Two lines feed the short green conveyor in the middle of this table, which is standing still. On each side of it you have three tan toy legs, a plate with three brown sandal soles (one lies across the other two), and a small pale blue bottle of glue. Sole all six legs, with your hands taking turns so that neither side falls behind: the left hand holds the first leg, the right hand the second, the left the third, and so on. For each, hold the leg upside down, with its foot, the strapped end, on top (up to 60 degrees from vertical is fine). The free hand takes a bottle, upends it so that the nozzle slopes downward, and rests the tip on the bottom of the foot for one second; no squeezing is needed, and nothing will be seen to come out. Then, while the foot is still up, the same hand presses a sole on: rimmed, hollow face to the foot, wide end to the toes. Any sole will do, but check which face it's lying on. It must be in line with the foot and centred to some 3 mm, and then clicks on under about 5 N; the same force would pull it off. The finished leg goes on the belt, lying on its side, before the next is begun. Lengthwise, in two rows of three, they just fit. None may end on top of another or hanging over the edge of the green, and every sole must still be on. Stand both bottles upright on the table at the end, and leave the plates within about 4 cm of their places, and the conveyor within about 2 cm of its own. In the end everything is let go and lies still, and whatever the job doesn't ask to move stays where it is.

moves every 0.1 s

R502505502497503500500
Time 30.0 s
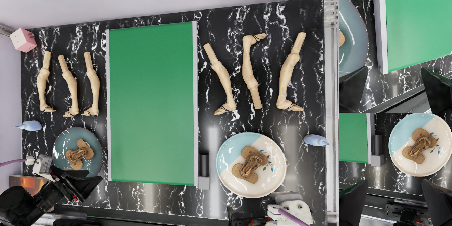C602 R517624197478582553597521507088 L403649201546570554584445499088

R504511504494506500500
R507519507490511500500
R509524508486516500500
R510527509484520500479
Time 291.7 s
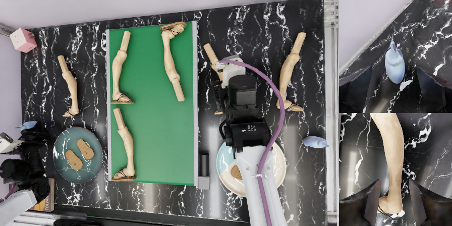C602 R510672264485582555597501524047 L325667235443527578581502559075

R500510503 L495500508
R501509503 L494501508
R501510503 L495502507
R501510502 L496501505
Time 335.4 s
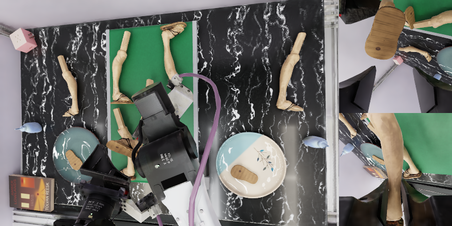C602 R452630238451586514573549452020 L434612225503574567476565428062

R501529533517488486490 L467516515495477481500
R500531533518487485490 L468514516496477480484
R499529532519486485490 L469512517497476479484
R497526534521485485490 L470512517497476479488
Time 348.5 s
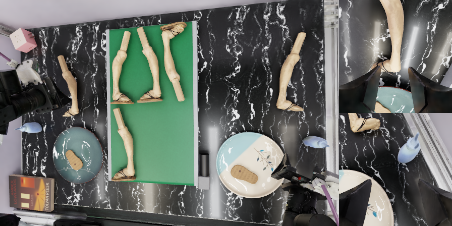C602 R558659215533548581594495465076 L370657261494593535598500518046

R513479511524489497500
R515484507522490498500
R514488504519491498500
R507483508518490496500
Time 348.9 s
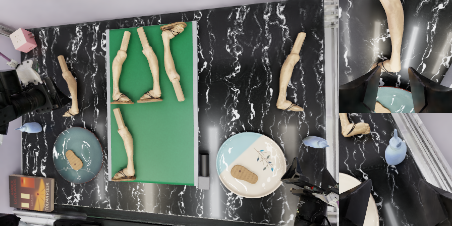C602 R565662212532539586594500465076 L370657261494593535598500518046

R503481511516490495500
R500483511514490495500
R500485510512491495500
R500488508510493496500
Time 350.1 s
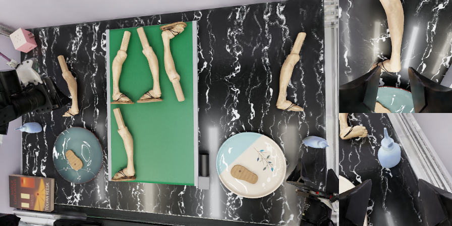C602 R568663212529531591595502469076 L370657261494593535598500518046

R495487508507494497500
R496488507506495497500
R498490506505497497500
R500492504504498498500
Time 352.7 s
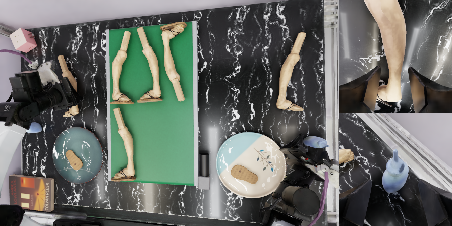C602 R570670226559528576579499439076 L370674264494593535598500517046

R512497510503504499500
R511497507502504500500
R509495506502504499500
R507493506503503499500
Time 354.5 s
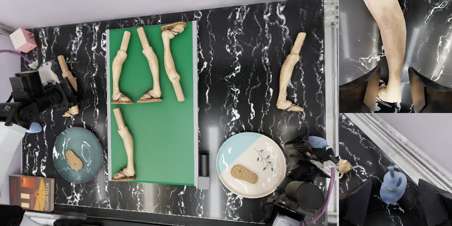C602 R573669228562526574577500436076 L370674264494593535598500517046

hold
hold
R500500500500500499460 L500499500500501500460
R500500500500500499460 L500499500500500500460
R500500500500500500460 L500499500500500500465
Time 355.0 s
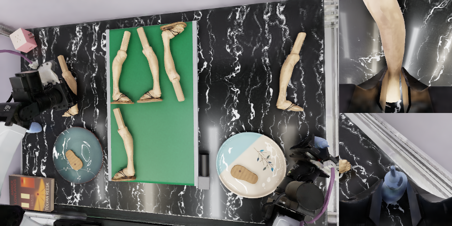C602 R573669228562526574577500436038 L370674264494593535598500517020

R500500500500500500462 L500499500500500500480
R500500500500500500463 L500499500500500500480
R500500500500500499464 L500499500500500500480
R500500500500500500464
R500487500 L500487500
R501475500 L500474500
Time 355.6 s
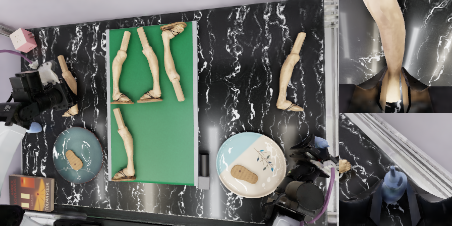C602 R573669228562526574577500436037 L370674264494593535598500517020

R493458498496499506490 L504453498500499498490
R486444498494499511490 L508433497501499496490
R478451497492498515490 L515427496503497492490
R471473492488498518490 L520429490503495488490
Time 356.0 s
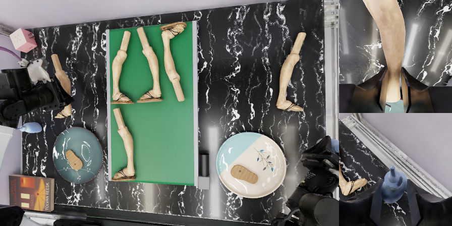C602 R573648229562525575576505435037 L371664263495595532598499518020

R463504487481497522490 L524435483501494485490
R466523485480496519490 L521449486501494487490
R467513485483497518490 L525452486501494486490
R467500487488497517490 L529453484500494485490
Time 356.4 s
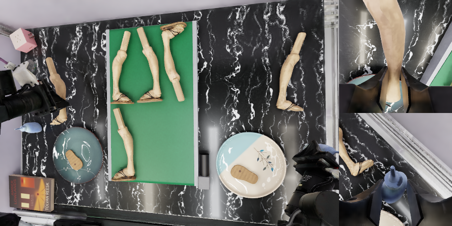C602 R565649226554547569576507435037 L376652257505596529596488525020

R463488491490497518490 L534448482500493483490
R469486494493497514490 L530450488502495486490
R468488492492498515490 L534449486502495486490
R466493489491498516490 L537451484501495485490
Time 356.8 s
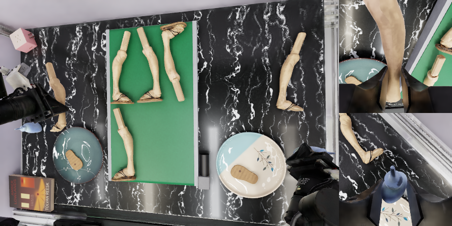C602 R557644225547558566575512435037 L382644253514595526592478532020

R462490488490497518490 L542451480499494483490
R468489491493497515490 L536456483500495486490
R467489489492498515490 L538457482499495485490
R465490488492498516490 L541459481498494485490
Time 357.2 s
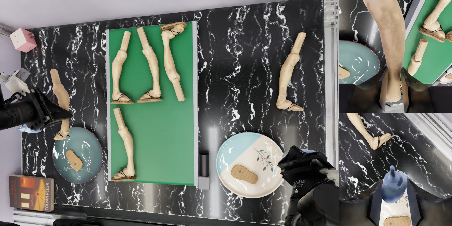C602 R550641224539568562574517435037 L391637248523595522587470538020

R460487488491497517490 L546459479497494483490
R467489490492498515490 L540463483498495486490
R467492488491498515490 L543464482498495486490
R465495486489498516490 L544466482497494485490
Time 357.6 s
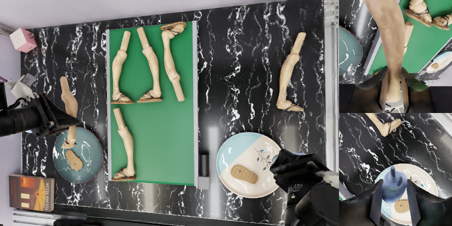C602 R542636222530575559572522435037 L401632243532593518582464545020

R461495486488498518490 L549466480495493484490
R466495488490498515490 L542470482496495486490
R466494487490498516490 L543475480493495486490
R464494485489498516490 L545479479491494486490
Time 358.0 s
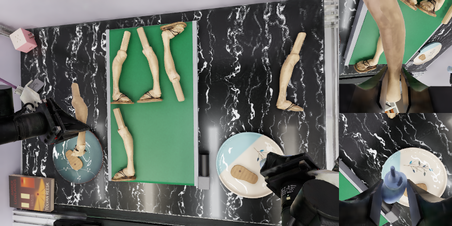C602 R534634221520582553570526434037 L412628239540591515575459551020

R460491485488498518490 L549480477490494485490
R466492487491498515490 L543481479492495487490
R466492485490498516490 L544481480491495487490
R464492484489498517490 L545481483491494486490
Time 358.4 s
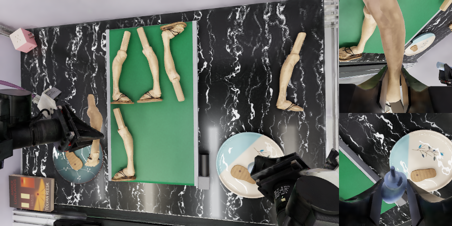C602 R527631219509588548567530432037 L423627234546588507569459560020

R460489484488498518490 L550482482490494485490
R465491486490498515490 L542484484492496487490
R464491484489498516490 L544484484491496487490
R463490482488498517490 L545483485490495487490
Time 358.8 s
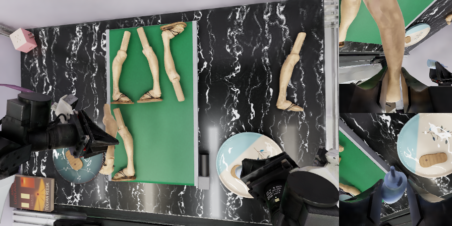C602 R519628218498591542564533431037 L434627229553585500563461567020

R459487483487498519490 L548486483488494487490
R452484481486497522490 L550488481488495488490
R448482479484497524490 L548490482488496489490
R455485479486498520490 L537488488491497490490
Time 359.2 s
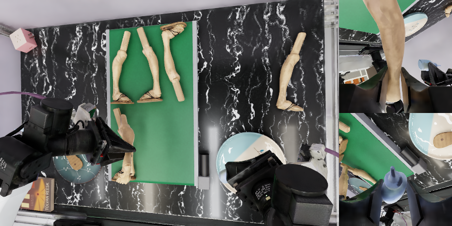C602 R508624217482592534560537429037 L446626224558581494557464574020

R454484478485498521490 L525489494494498492490
R452482477484498522490 L515492498496498494490
R458483480485498520490 L510494500498499495490
R455481480485498522490 L509494500499500495490
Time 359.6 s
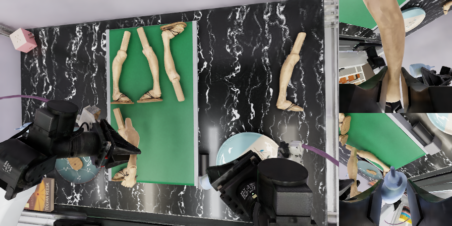C602 R497620214467591525555540426037 L449625224560580494555465576020

R453480478484498523490 L509495499499501495490
R458481479485498521490 L509495498499501495490
R454478479485498522490 L508496498499501496490
R452477478484498523490 L506497498499501497490
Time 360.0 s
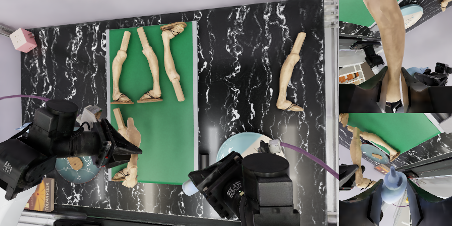C602 R489617212455587517550541424037 L450624224562578494553464576020

R458478480485498521490 L504499498
R455476480484498522490 L502500498
R454474480483498524490
R460476481485498521490
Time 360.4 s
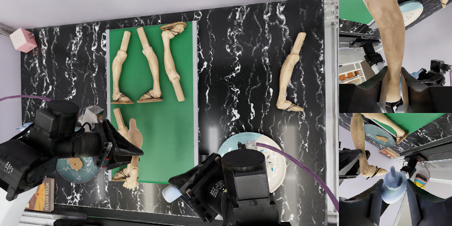C602 R478613209441580508545541420037 L451623223564577493553463576020

R456474481484498523490 L499502500
R455472483484498524490
R460475485486498522490 L499502500
R461477485486498521490
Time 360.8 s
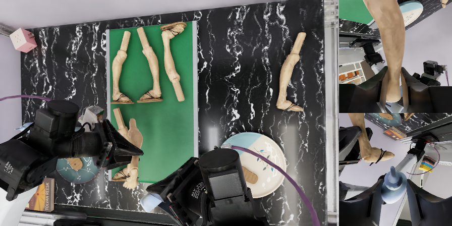C602 R466607206427569499539540417037 L451623223564577493553463576020

R465479486486498520490
R467481486486498519490 L499502500
R471482486487498517490
R476483487489498515490
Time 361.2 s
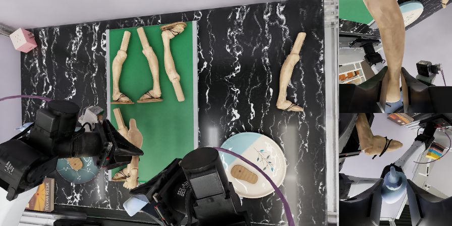C602 R457604205420559495534538414037 L451623223564577492553463576020

R480483488490498513490
R483484488491498511490
R484484487492497510490
R486486486492497509490
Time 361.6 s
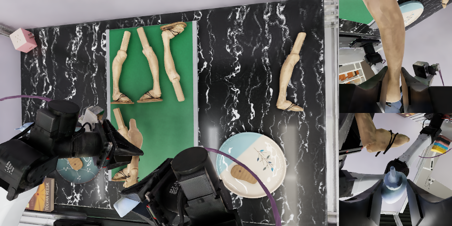C602 R453602205416554493531537413037 L451623223564577492553464576020

R487487485493497509490
R487487485493497509490
R490488486493497508490
R493486486495496508490
